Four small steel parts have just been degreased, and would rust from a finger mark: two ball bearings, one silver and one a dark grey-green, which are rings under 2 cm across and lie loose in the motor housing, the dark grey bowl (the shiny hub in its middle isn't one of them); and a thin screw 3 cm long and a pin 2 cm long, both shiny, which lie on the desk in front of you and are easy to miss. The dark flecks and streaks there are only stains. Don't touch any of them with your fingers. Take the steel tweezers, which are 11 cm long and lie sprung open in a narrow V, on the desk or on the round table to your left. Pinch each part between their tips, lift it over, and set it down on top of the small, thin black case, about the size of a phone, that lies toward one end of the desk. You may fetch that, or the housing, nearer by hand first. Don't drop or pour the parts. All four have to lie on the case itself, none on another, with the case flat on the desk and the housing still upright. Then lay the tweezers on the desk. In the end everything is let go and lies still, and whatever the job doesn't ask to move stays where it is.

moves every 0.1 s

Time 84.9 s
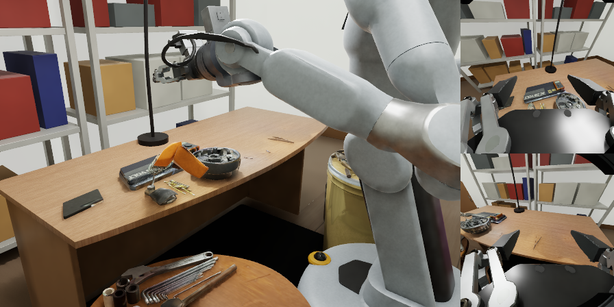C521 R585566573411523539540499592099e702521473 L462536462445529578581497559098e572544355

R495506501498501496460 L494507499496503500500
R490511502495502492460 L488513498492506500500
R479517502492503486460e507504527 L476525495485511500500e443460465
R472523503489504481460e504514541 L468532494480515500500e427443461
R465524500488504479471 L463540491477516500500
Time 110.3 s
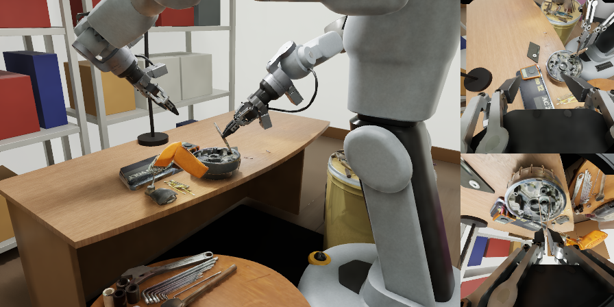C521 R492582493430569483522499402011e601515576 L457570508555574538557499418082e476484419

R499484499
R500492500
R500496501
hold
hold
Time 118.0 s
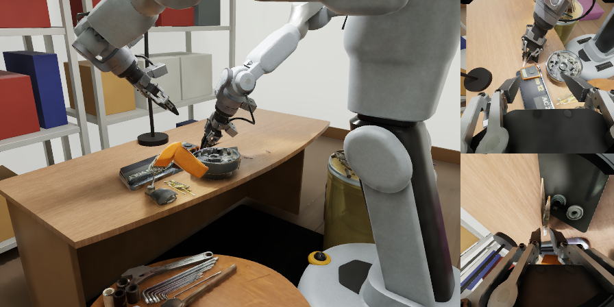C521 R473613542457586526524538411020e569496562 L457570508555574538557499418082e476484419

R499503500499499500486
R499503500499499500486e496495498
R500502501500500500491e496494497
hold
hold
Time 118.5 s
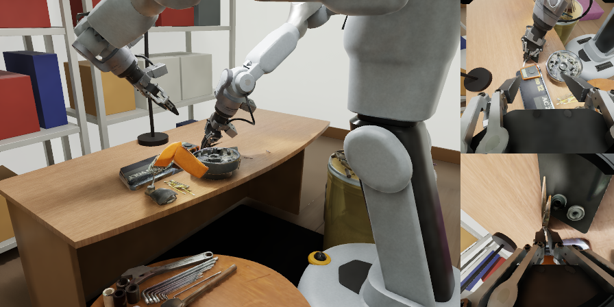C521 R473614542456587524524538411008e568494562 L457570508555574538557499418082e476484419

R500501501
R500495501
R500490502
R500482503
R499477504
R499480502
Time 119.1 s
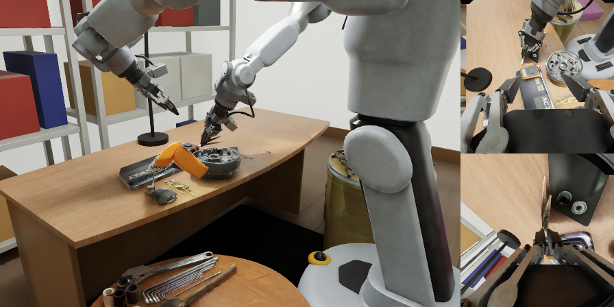C521 R472607544457587525524538411008e569490563 L457570508555574538557499418082e476484419

R499486501e498484500
R501494499e497489499
R500497500
hold
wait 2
R504495506501504500500
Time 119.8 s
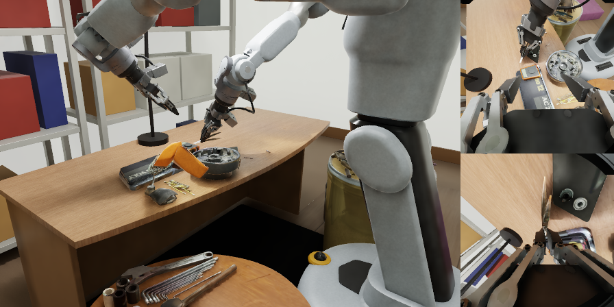C521 R473605544457587525523538410008e569487564 L457570508555574538557499418082e476484419

R508491512502509500500
R520486523504517500500
R529484531506524500500
R542492529506527500500
R548498525506528501500
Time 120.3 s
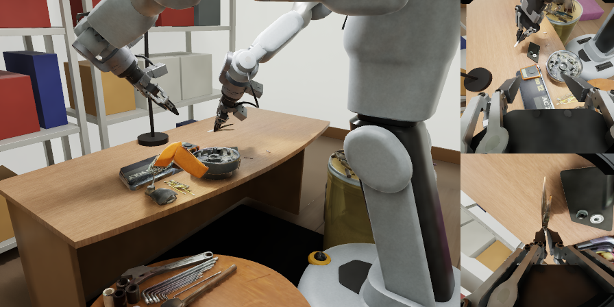C521 R487599559470583548488547412008e572489566 L457570508555574538557499418082e476484419

R554504524506528500500
R554505524506529500500
R554505524506529500500
R554505525506529499500e501504500
R554505526506529499500e491485495
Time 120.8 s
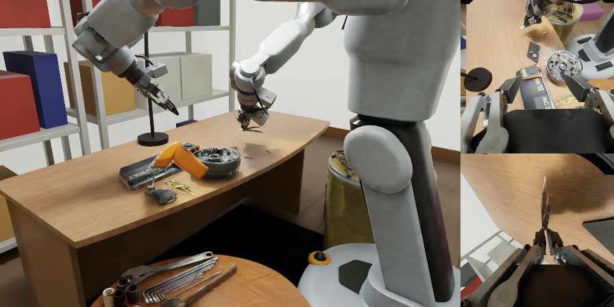C521 R515602571502577564447555435008e574494567 L457570508555574538557499418082e476484419

R552502530508529500500
R551499532509528500500
R553501532508529500500e491482494
R552500532508529500500e494486496
R551500533509528500500
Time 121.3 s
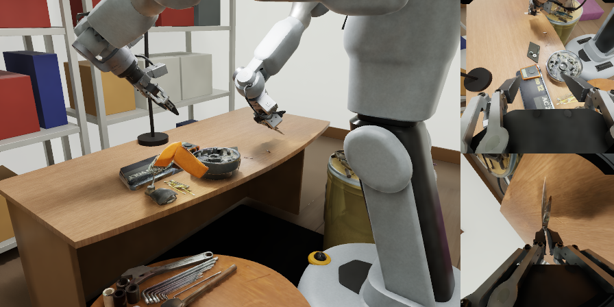C521 R543603585536569563424560477008e570486564 L457570508555574538557499418082e476484419

R539514526506520500500
R529529519503511499500e499517497
R516527509501505499500e492512491
R505515506
R499507504
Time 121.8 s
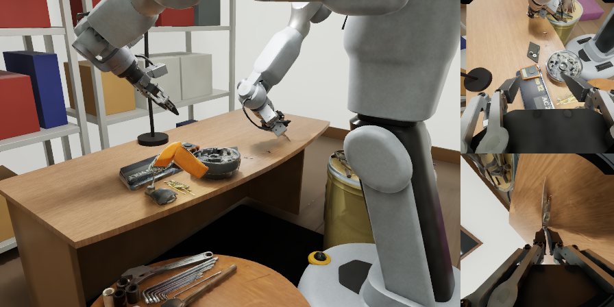C521 R553612591546566560422562492008e569490563 L457570508555574538557499418082e476484419

R500506501
R500502500500500500511
R499500500500500500511e493494495
R499499501500499500509e493492494
R498498503
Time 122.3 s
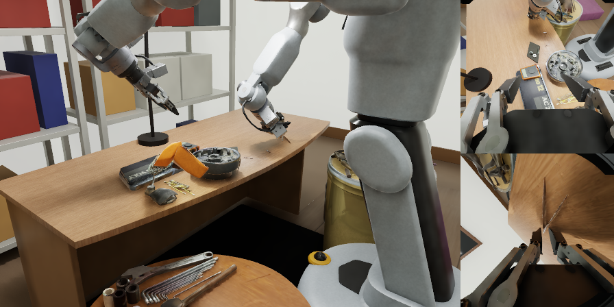C521 R553613591545566560422562491018e568489563 L457570508555574538557499418082e476484419

R500499502497501503500
R500500500493503505500
R499498501486505509500
R497499500480507512500
R498497501478508514500
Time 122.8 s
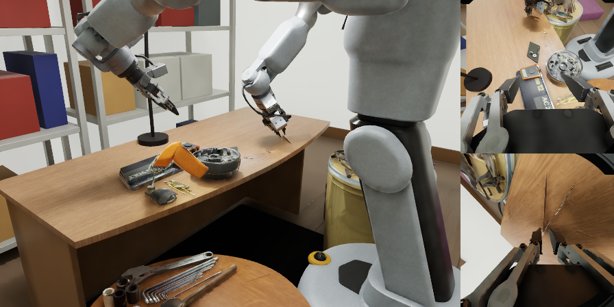C521 R553614591539583540413548485018e580482572 L457570508555574538557499418082e476484419

R498497500477508515500e551479531
R499494497476508516512e555483528
R499490498477509516511
R500489496477509515508
R499489495477508515500
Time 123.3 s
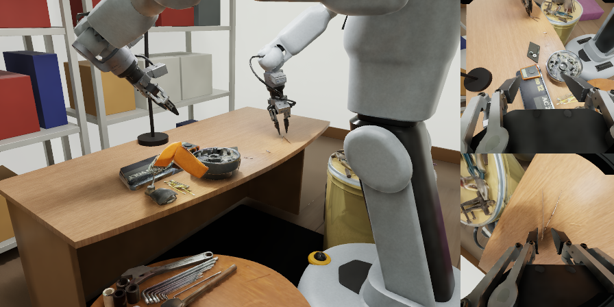C521 R553611588517598495402516485028e606477585 L457570508555574538557499418082e476484419

R499490497481507513500
R499491500484507511500
R499494499488505508500e525511504
R501497502492504505500e519511503
R500499500496502502500
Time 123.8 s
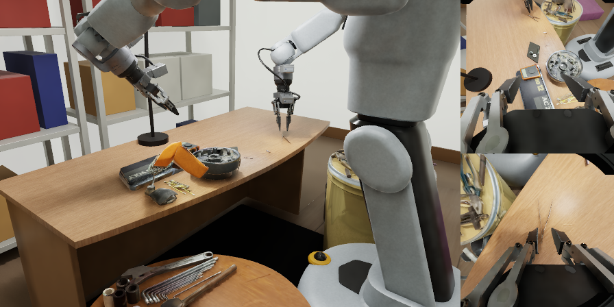C521 R552607587501596473400499492029e620480588 L457570508555574538557499418082e476484419

hold
hold
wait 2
R501504497500502500500
R502509495500504500500
R502514493500504500500
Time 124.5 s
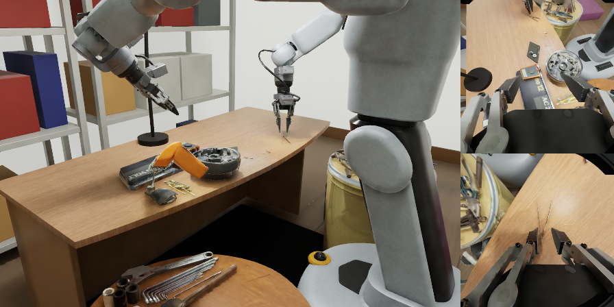C521 R552610586500596472400498496029e621481588 L457570508555574538557499418082e476484419

R503517493500504500500
R503514495
R502511497
R500507500
R500505501
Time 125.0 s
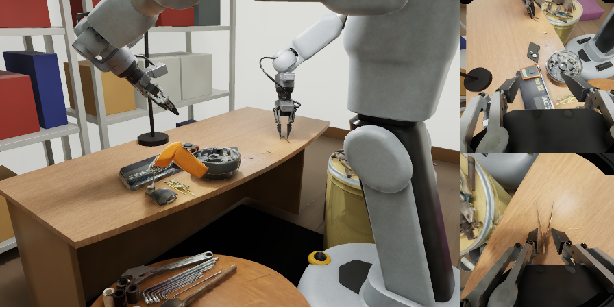C521 R553615584499596472400498499029e620483588 L457570508555574538557499418082e476484419

R501503502500500500484
R501502501500499500484
R500501501501500500488
hold
hold
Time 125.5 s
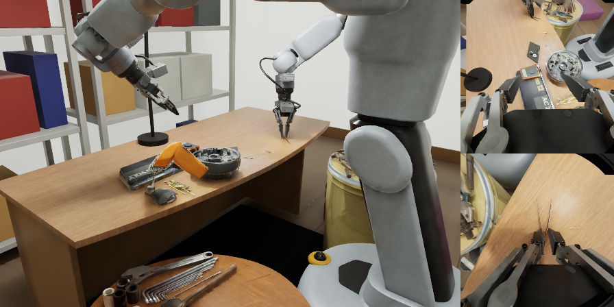C521 R553615585499596472400499499014e620484588 L457570508555574538557499418082e476484419

hold
R500493500
R500485500
R500482501e511496501
R499484500e511497501
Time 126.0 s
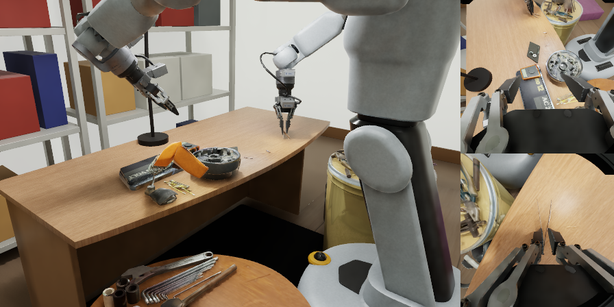C521 R553611585499596473400499498014e622482588 L457570508555574538557499418082e476484419

R498492499
R499497499
hold
hold
R497493497502496503494
R494487494505493505494
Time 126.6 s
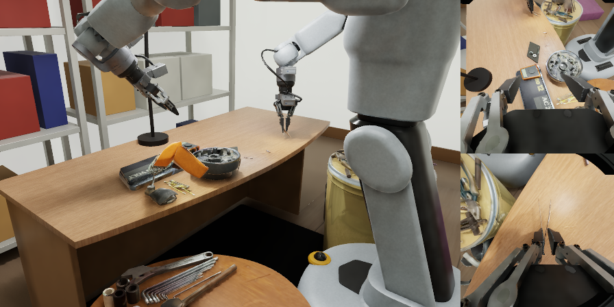C521 R553608585498597475400496495011e625480588 L457570508555574538557499418082e476484419

R488477486510486509495
R484470479514481512500
R480470470514478513500
R479475465515477513500
R477484462515476514500e510501500
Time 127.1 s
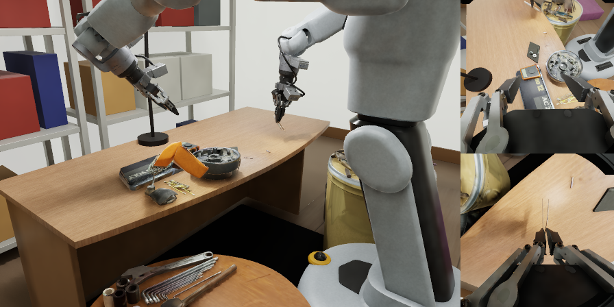C521 R543596576481598499411483458008e632474588 L457570508555574538557499418082e476484419

R476490459515476514500e504508500
R475496456514477513500
R473499455515477513500
R474501455515477513500
R476502455515477512500
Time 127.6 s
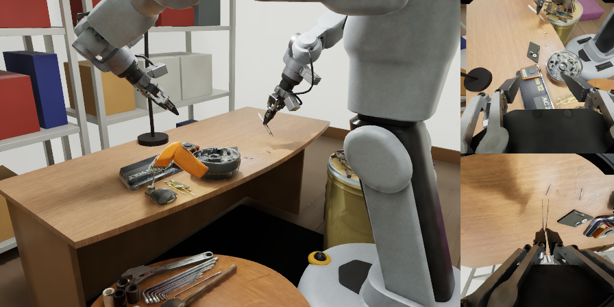C521 R528592558454588514441482422008e626477588 L457570508555574538557499418082e476484419

R476502457515477512500e474519499
R476503458515478512500e473522498
R477505459514479512500
R476506460515478512500
R481513469510486507500
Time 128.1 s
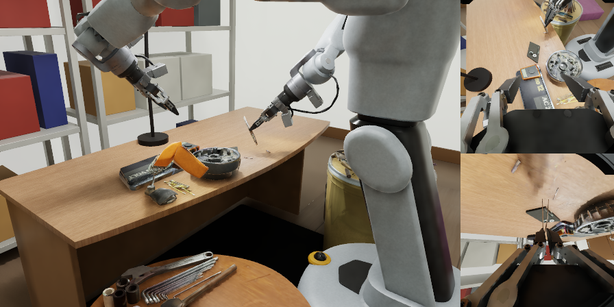C521 R514593538431571514478497403008e611486586 L457570508555574538557499418082e476484419

R484518476504495502500
R485514486e483520493
R489510491e492516496
R495506498
R498501500
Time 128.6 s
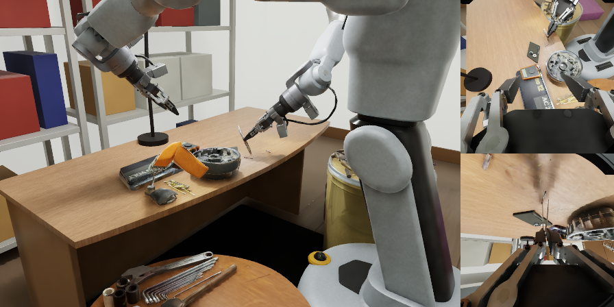C521 R510598532429570514480499402008e602493583 L457570508555574538557499418082e476484419

hold
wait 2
R497501501
R494502502
R493505502
R494509502
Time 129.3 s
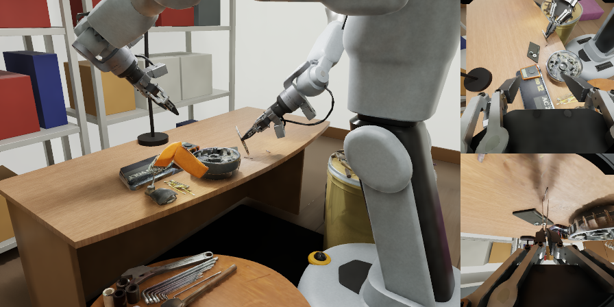C521 R507599533429569514480499402008e602493583 L457570508555574538557499418082e476484419

R497509501
R499508501
R500505499
R500504499
R500502499
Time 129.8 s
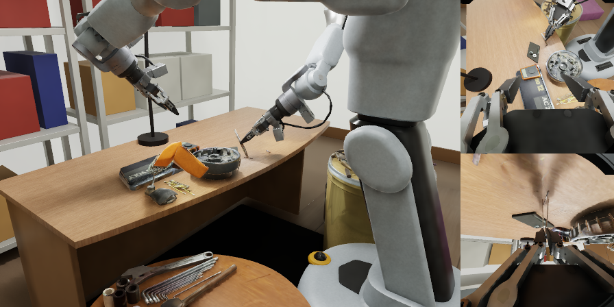C521 R507602533429569514480499402008e601495582 L457570508555574538557499418082e476484419

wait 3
R501501499
R502501498
R501502498500499500492
R500503499500499500492
R500502500
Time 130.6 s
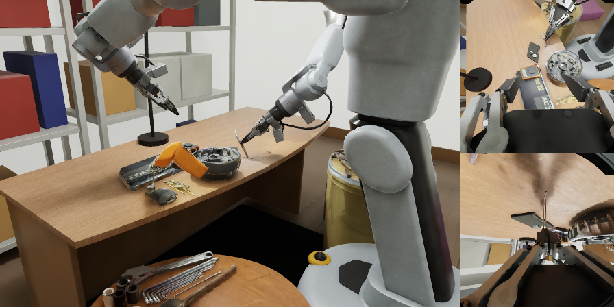C521 R507602533429569513481499402005e601495582 L457570508555574538557499418082e476484419

R501502500
R501502500
R501502500
R501498501
R501495501
R501489500
R500483500
R499485500
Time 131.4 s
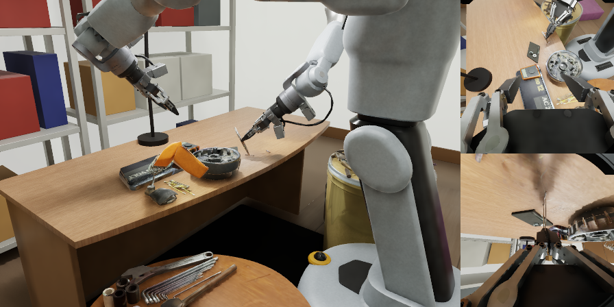C521 R507599533429569513481499402005e601493583 L457570508555574538557499418082e476484419

R498488500
R499494500
R498495501
R499497501
R499497501
R499497501
R499497501
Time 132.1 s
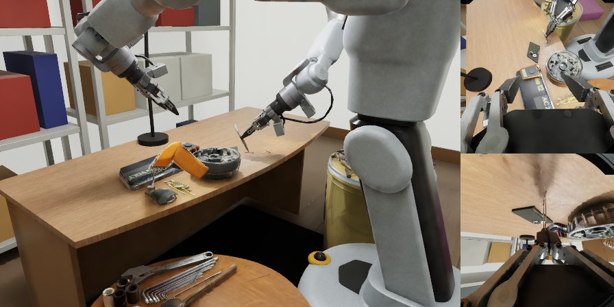C521 R507597533429569513481499402005e602492583 L457570508555574538557499418082e476484419

hold
hold
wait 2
R494499504
R487498508
R472495519
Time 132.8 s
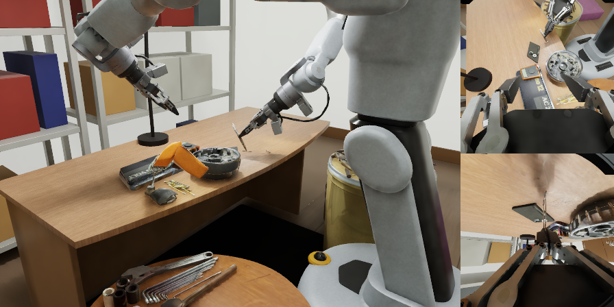C521 R504596535430570513481499402005e602491583 L457570508555574538557499418082e476484419

R461494526
R460500529
R465508525e492510496
R481513516e496513497
R491511508
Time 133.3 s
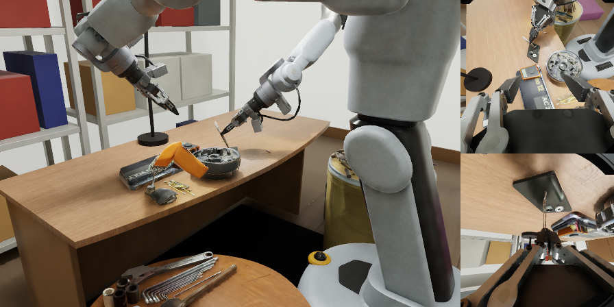C521 R490598545429569514480499402005e599492582 L457570508555574538557499418082e476484419

R497508501
R498505499
R499502499
hold
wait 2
R499501499500500500514
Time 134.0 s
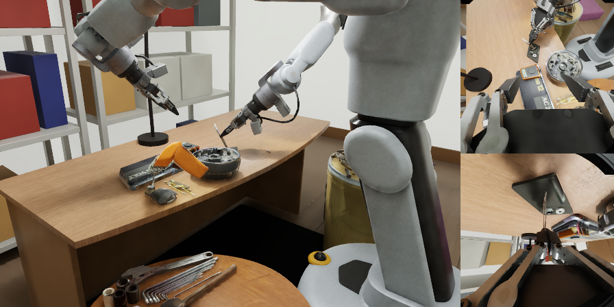C521 R489600545429569514481499402005e598493581 L457570508555574538557499418082e476484419

R500501500500500500506
R500501500
hold
R500493500500502500500
R500486500
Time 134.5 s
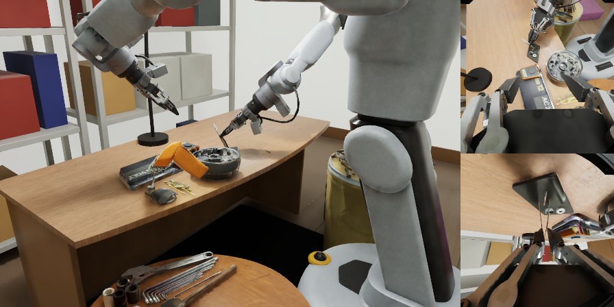C521 R489599545429569515479499402012e598493581 L457570508555574538557499418082e476484419

R514481501500509501500
R529480505501517501500
R548492500499519501500
R556501498499519502500
R562509502500519500500e520526501
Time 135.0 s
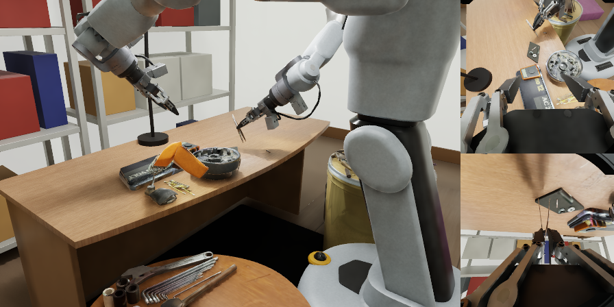C521 R508593550435566538450500413012e603496583 L457570508555574538557499418083e476484419

R560510500499518500500e520528500
R549510501499516501500
R540511500499513501500
R526510500500508500500
R518509499500505499500e515521497
